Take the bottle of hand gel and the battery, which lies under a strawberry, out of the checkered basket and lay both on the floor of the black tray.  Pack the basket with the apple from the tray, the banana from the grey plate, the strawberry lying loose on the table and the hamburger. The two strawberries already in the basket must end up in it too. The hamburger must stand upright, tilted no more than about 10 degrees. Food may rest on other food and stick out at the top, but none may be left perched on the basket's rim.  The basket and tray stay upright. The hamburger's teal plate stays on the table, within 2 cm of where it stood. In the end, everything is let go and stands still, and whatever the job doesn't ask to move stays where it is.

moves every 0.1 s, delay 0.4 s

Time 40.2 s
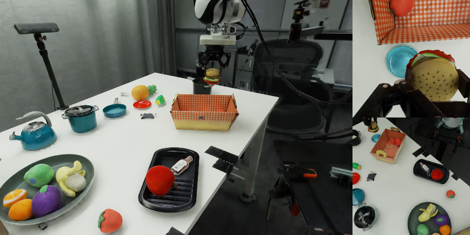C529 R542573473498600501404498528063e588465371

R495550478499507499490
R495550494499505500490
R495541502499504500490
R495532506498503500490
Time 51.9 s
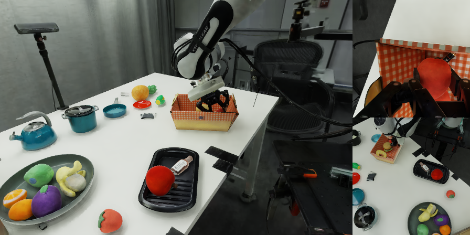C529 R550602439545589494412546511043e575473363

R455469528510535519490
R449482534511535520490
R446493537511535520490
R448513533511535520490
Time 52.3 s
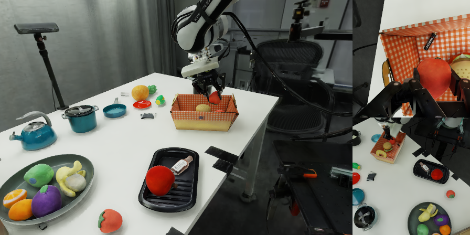C529 R541584445529596495412528538043e582465362

R451530530511535520490
R459549522511534519490
R468562514511534519490
R479567506508527514490
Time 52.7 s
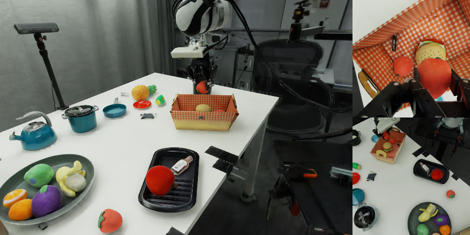C529 R529578453509600499424507565043e583464362

R487566502505520510490
R491555501503512505490
R492545503501508503490
R493533504501505503490
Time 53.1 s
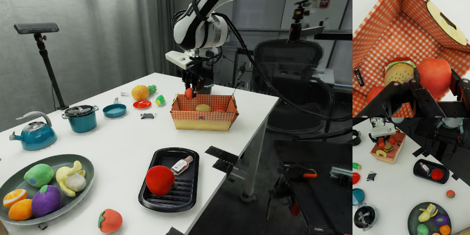C529 R517592458488599512452484586043e578470364

R492526506500504503490
R492518507500504502490
R493512508500503502490
R493509508500503502514
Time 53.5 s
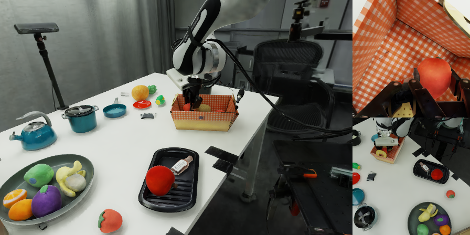C529 R517605456487598515459480589043e574475365

R492507508500503502513
R492507508500502502513
R492507508500502502507
R494507507
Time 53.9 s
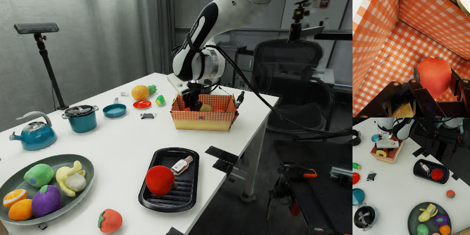C529 R517609456487598516460480590043e572477366

R496506505
R498504503
R498501501
hold
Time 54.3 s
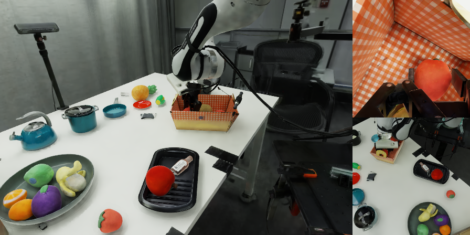C529 R515610457485598516463480590056e572479366

R500498499
R501498499
R502499498
R502499498
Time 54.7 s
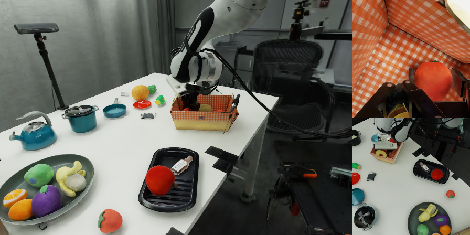C529 R514611458485598516463479591055e571480367

R501499498
R501499498
R501499498
R501499498
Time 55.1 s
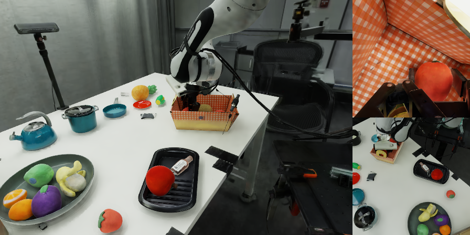C529 R514611458485598516462479590055e571481367

R501499498
R501499498
R501499498
R501499498
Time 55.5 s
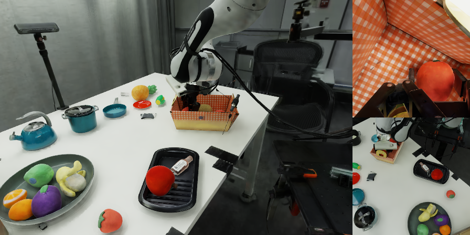C529 R514611458485598516462479590055e571480367

R501499498
R501499498
R501499498
R502490497
R504481496
R507467494
R510457493
R523447485497489494500
R534441477494479489500
R551452468492471486500
R563465462491468486500
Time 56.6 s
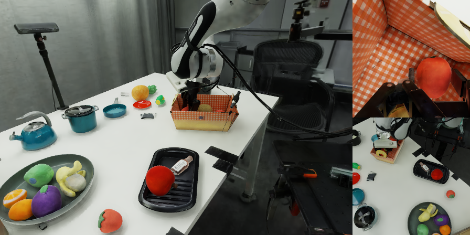C529 R514607458484597516463479591055e573477366

R568486461492469486500
R568501463493471486500
R558508471494475488500
R549510479496479490500
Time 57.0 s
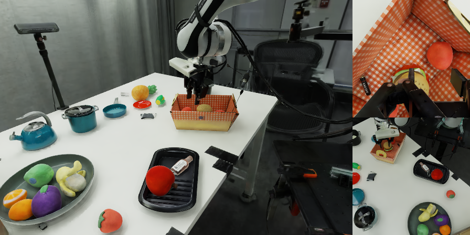C529 R523592453489599507444488582055e581466362

R532505490498486493500
R519501497500492495500
R511498502501496496500
R507497504502498497500
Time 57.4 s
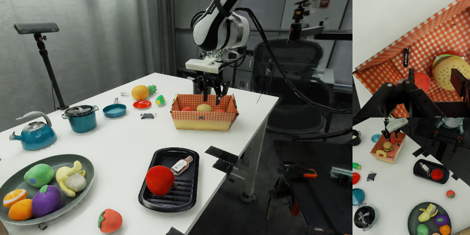C529 R541591442500600496423502563055e590458360

R506497505502499497500
R506497505502499497500
R505497505
R503498503
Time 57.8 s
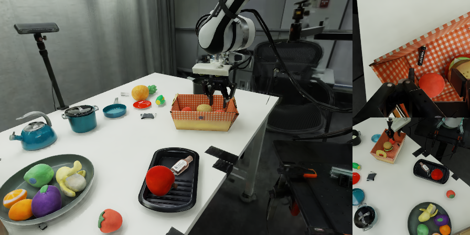C529 R546592439503600494418506556055e591457360

hold
hold
R498500499
hold
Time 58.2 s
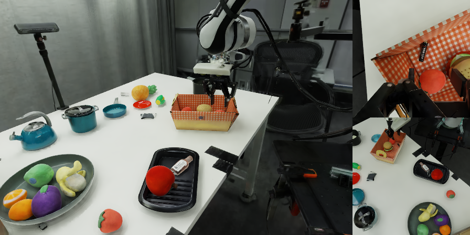C529 R547592441505600495417507555055e591457360

hold
hold
hold
hold
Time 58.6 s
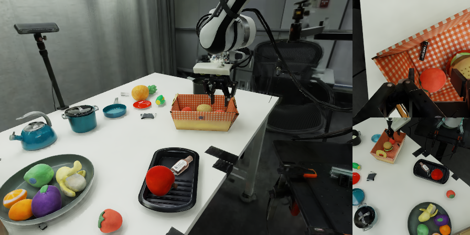C529 R547591440505600496417507555055e591457360

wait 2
R501513498499503499469
R502525496499506499469
R502540495499509499472
R501551494499512499483
R499552497500509500493
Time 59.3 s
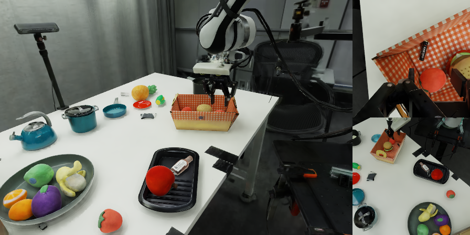C529 R547591440506600496417507556054e591457360

R499549501501506501500
R498541504501504502500
R496533506501502503500
R495525508501501504500
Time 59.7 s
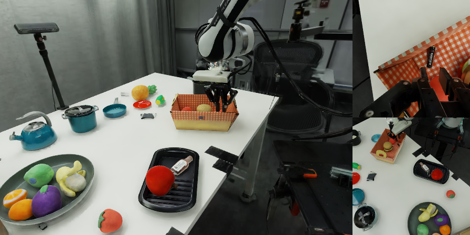C529 R549600437508599493422511562024e587460361

R493521509501501504500
R493515509501500504500
R494513508501500504500
R495512507501500503500
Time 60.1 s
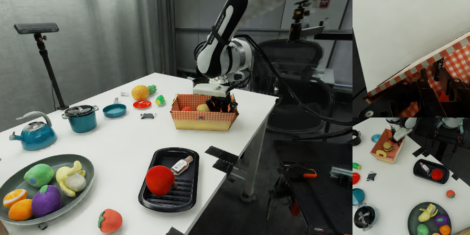C529 R550610436510599493425512564025e582465363

R495512506501500503500
R495511506501500503475
R495511506501500503475
R497509506501499502477
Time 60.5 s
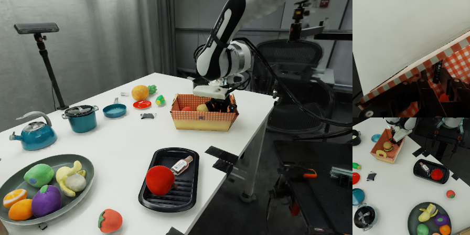C529 R550612436509599493425511565025e581467364

R498506504500499501488
R498504503500499501491
R498504502500499501491
R499504502500500501491
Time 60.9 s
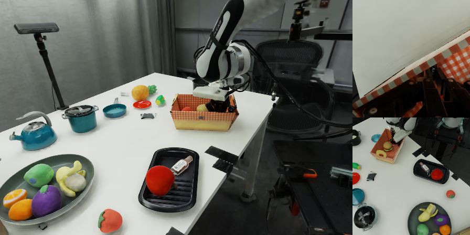C529 R549614437507600494425510565009e581467365

R499504501
R499504501
R499504501
R499504501
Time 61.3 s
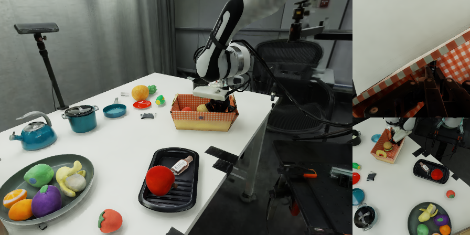C529 R549614438507600494425509565009e581468365

R499504501
R499504501
R499504501
R499504501
R499504501
R499504501
R499504501
R499504501
R499504501
R499504501
R499504501
R499504501
R499504501
R498495501
R497486502
R495470502
R495455502
R494433499
R492418495
R485412482499498499491
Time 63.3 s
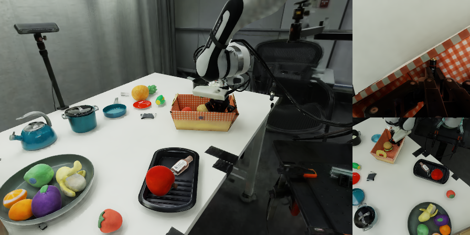C529 R548613438506600494425508565009e581467365

R480413471499496499491
R473429454498486498491
R468444443499476497491
R465464435499469497490
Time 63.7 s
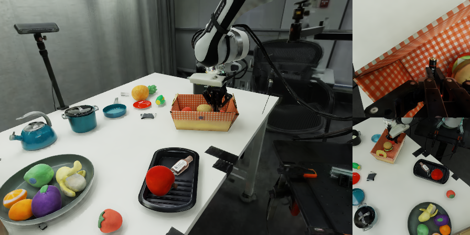C529 R544599441505600495423507564009e586462362

R464478431500464497491
R465491429500462497491
R467498431500461497491
R468508435500461497491
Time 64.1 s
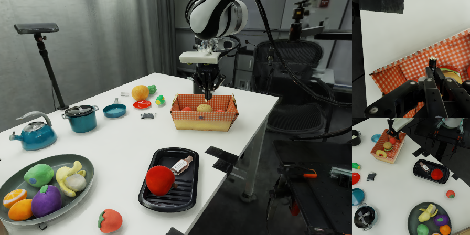C529 R533579431505600496414506550009e594454355

R468515440501461498491
R469529449502461499491
R469542456502462499491
R473555466503473498491
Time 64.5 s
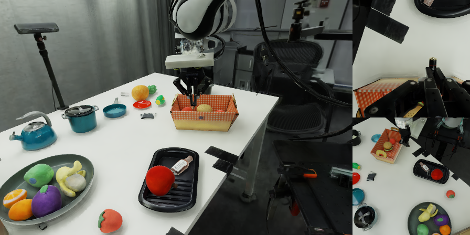C529 R518577410507600497401507514009e594452349

R474562473503485498491
R476560482503493498491
R477556487502497499491
R481544492
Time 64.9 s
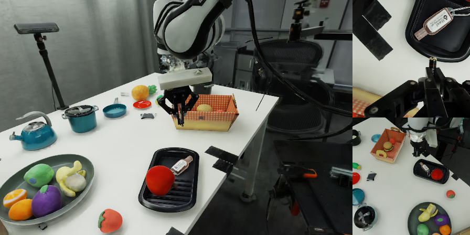C529 R506586393507600499403507476009e589455346

R483534494
R486523496
R488515497
R491506499
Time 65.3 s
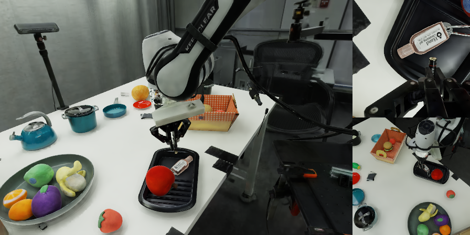C529 R501605385509600501406509468009e577464344

R494500500
R495496500500500501514
R497496500500500501511
R498496500500500501511
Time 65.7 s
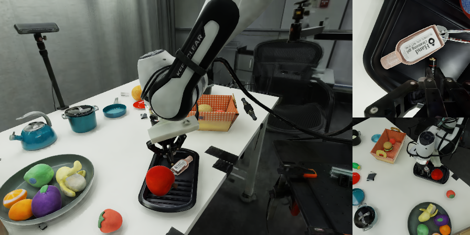C529 R498615384509600502406509467009e571471344

R498496500
R498496500
R499496500
R500497500
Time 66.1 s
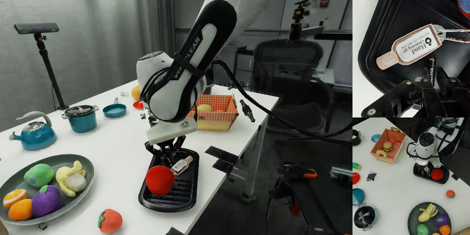C529 R497615384509600502406509467019e570472344

R501498500
R502498500
R502498500
R502498500
